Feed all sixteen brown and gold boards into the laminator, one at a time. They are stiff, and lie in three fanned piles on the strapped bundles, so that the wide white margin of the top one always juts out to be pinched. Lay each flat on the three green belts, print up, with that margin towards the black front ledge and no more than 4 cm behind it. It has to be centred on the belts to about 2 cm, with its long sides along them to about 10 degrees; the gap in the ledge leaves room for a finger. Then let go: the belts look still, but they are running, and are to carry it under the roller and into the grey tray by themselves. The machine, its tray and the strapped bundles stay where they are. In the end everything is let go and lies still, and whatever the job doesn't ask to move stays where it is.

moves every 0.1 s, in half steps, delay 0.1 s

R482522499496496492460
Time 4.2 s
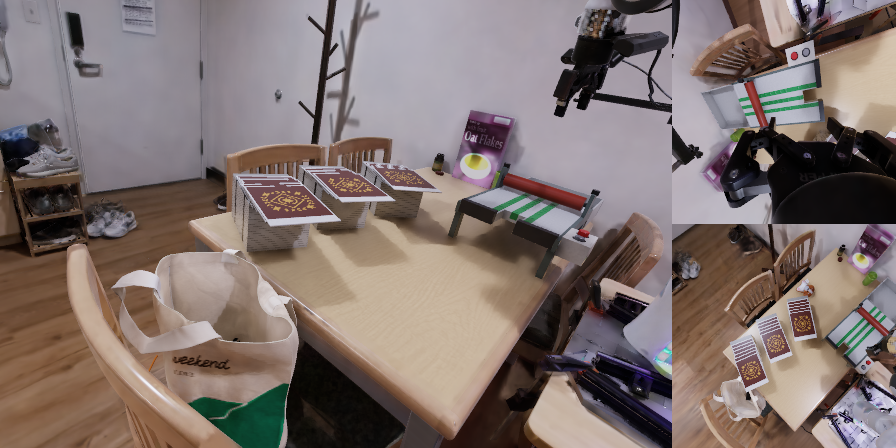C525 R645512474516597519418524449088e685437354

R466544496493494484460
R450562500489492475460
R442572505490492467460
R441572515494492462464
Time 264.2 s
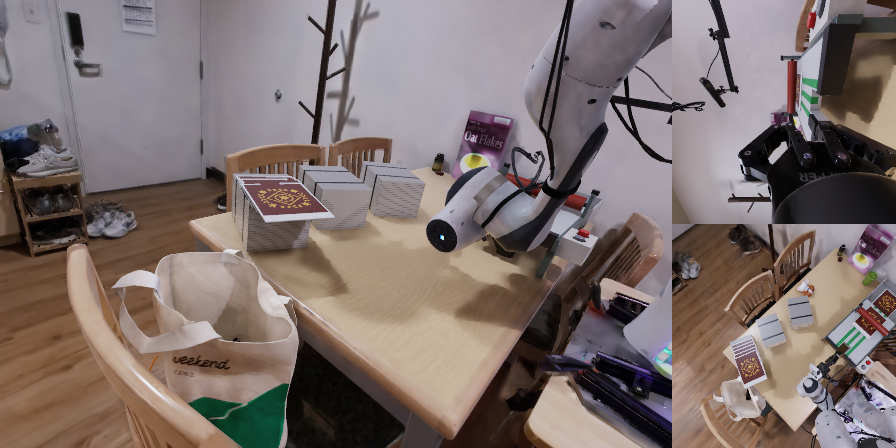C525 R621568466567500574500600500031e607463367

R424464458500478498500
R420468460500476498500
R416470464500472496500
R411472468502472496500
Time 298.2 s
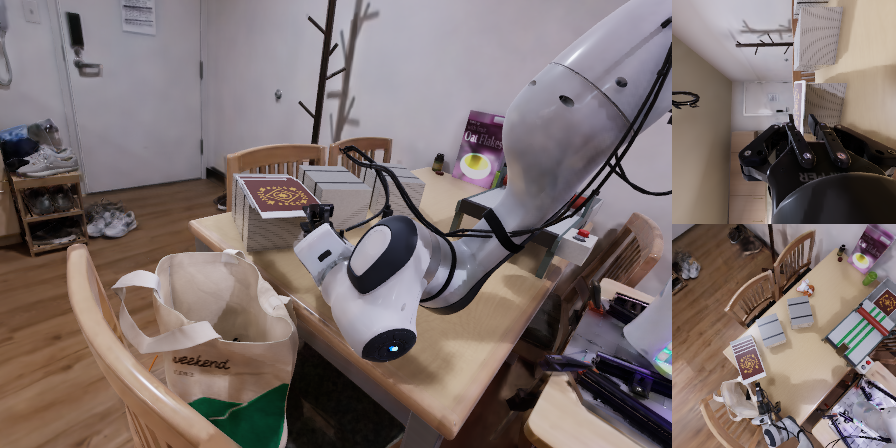C525 R496574414463498593499600501031e598483349

R486516495498492496500
R492510498
R496506498
hold
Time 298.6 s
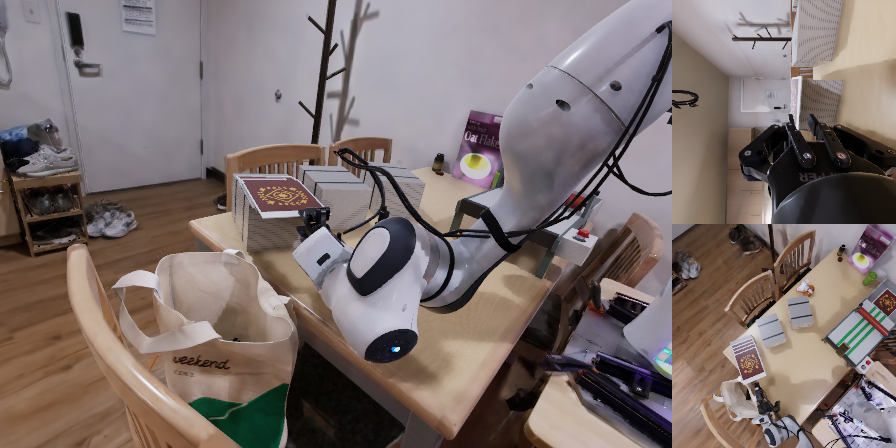C525 R494576414460500592501600500031e598484350

hold
hold
hold
hold
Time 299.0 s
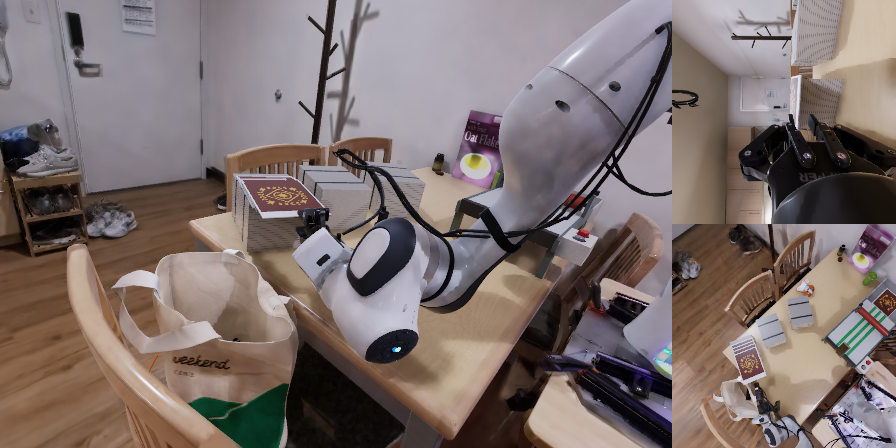C525 R494576414460500592501600500031e598484350

hold
hold
hold
hold
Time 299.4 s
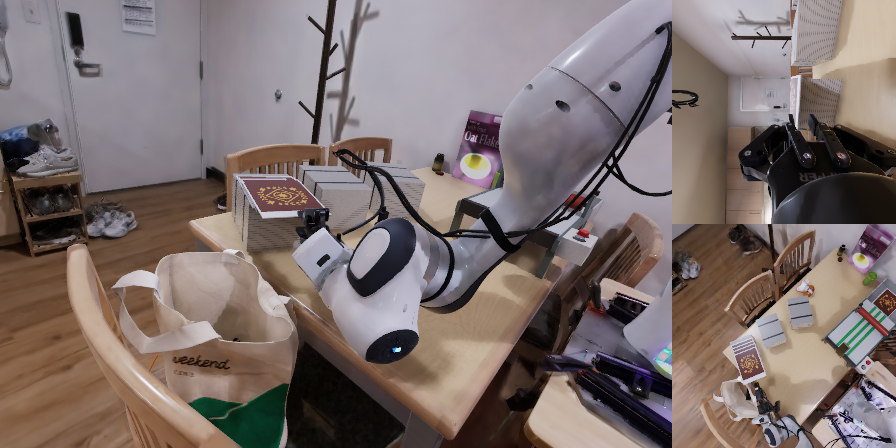C525 R494576414460500592501600500031e598484350

hold
hold
R493496518
R486496535
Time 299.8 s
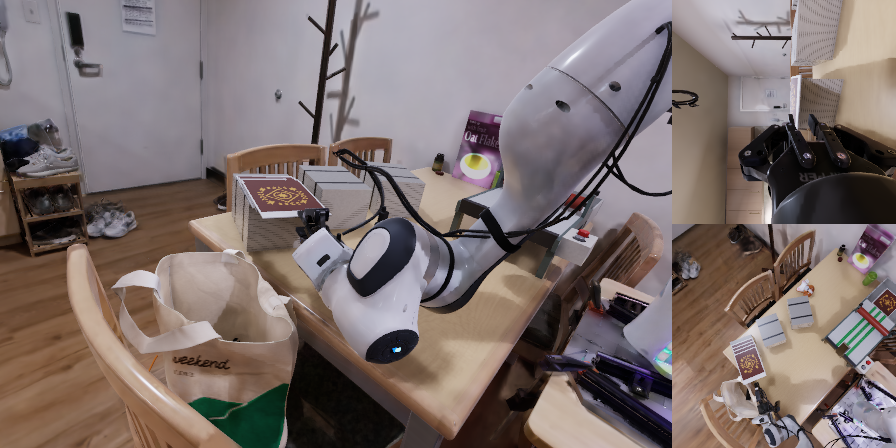C525 R494576414460500592501600500031e598484350

R480496547
R478498549
R482500535
R487502517
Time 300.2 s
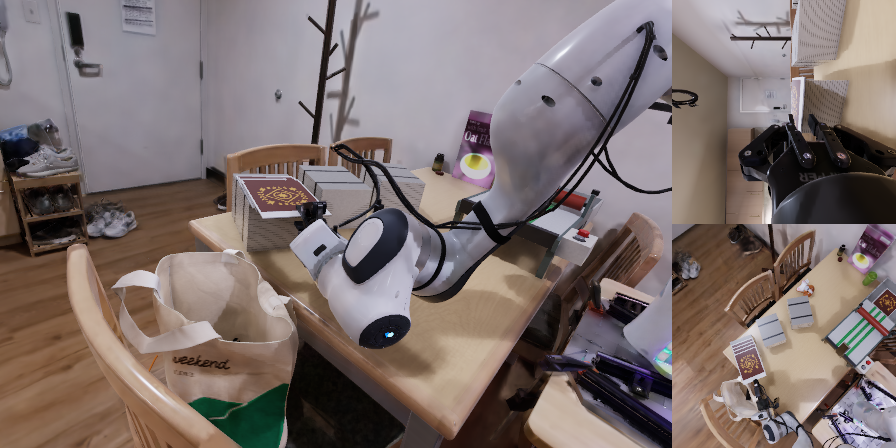C525 R493575420460501592501600500031e597484353

R490502504
R490504498
R492502498
R496500500
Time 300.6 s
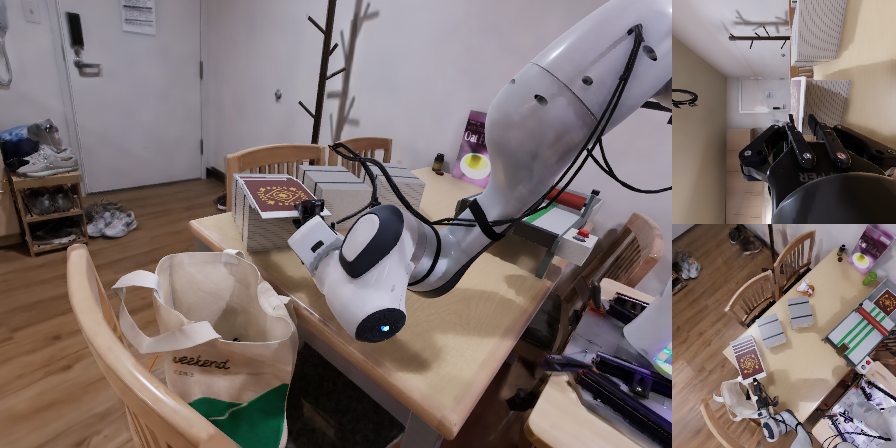C525 R491576421460501592500600499031e597485354

R498498500502500500469
R500498500502502500469
R502498500500502500472
R502500502500502500482
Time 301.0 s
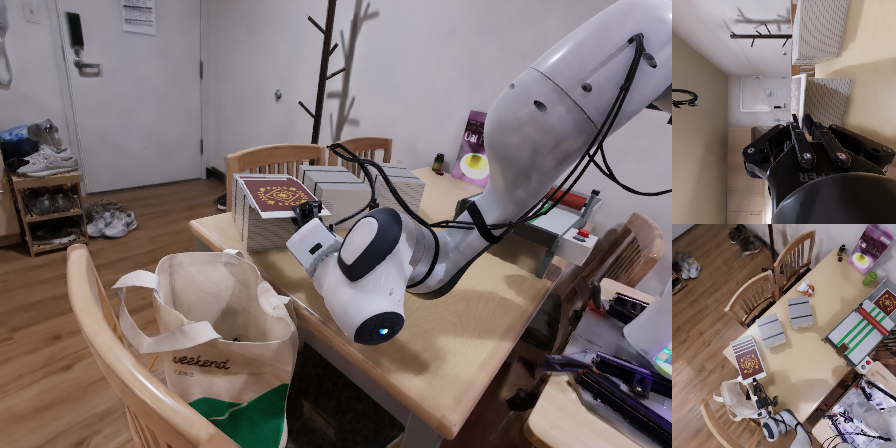C525 R491576421459500591500600501010e596486353

R504500502500502498491
R504500502
R504500502
R504500502
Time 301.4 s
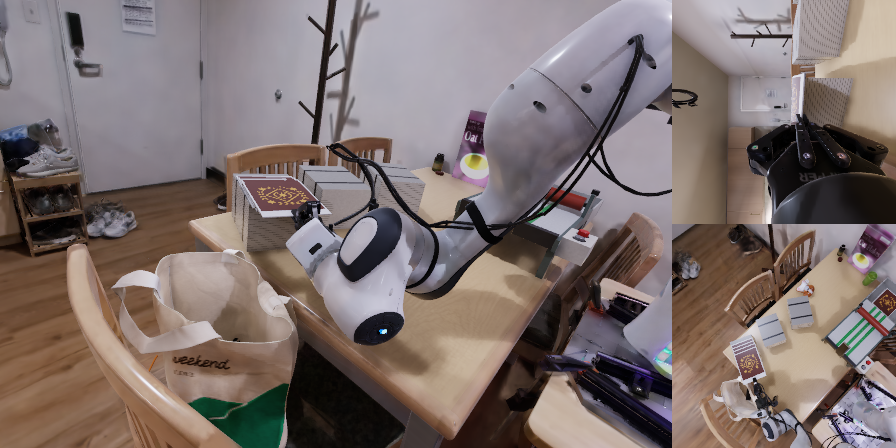C525 R491576421459500591500600501004e596486353

R504500502
R504500500
hold
hold
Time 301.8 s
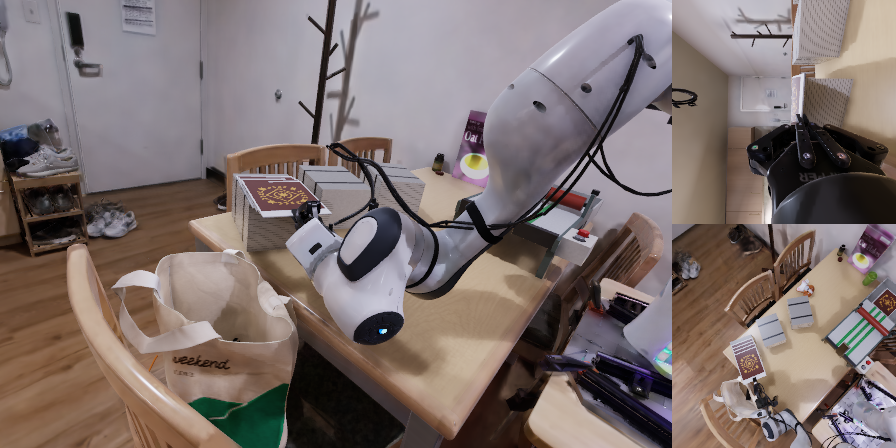C525 R491576421460500592501600501004e596486353

hold
hold
R502490500
R502480500
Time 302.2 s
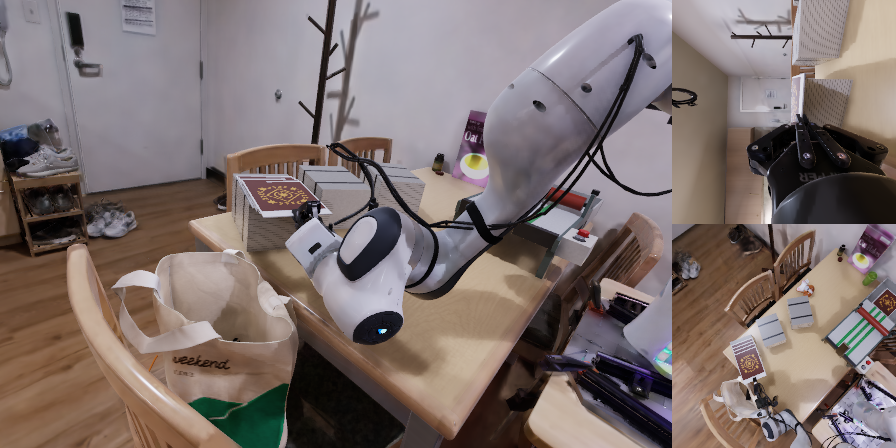C525 R491576421460500592501600501004e596486353

R504466492
R509452484
R509456484
R513466489
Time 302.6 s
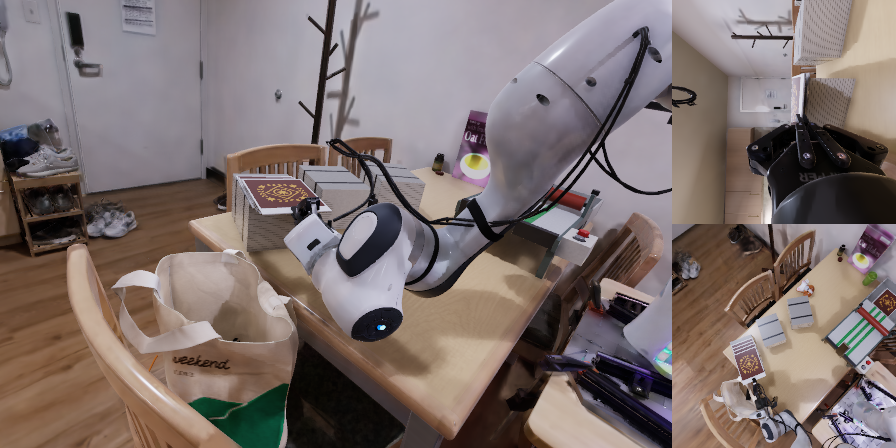C525 R490573420460500592501600501004e597484353

R516476495
R516484501
R516486501
R512486501
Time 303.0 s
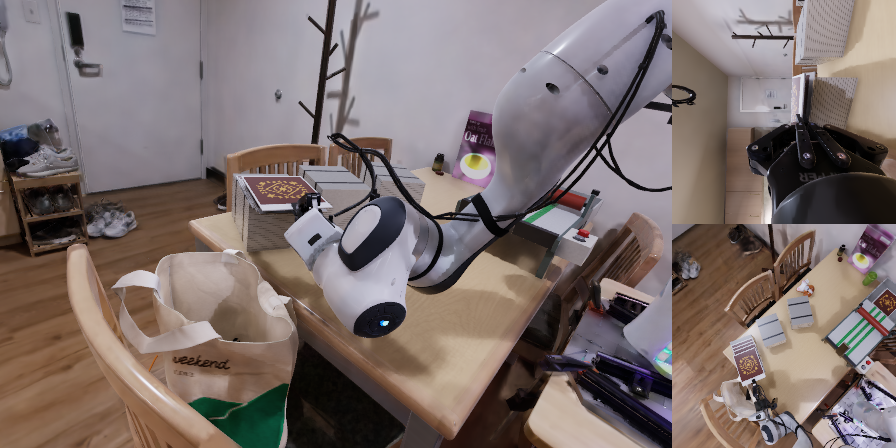C525 R491571419461501592502600500004e598482352

R506488498
R502490498
R500494498
hold
